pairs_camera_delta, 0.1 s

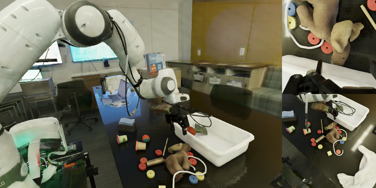R 205 209 750, 23 97 11, -48 2 87, 84. Camera 555, -7 -95 -30

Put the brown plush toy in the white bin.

position x=+3 y=+0 z=+2 rotation rx=+0.1 ry=+0.8 rz=-0.4
